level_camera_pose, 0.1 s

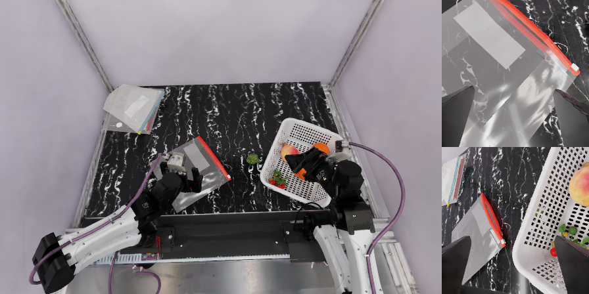R 260 722 377, -30 32 90, 78 63 4, 88. L -118 838 379, 33 40 85, 94 -20 -27, 88. Camera 954, 0 86 51, 100 0 0
R565681344470532590578563504088 L471710345533540585594480473088

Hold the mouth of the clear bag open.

R568681347484543589572567481088 L472705352513545588599484494082
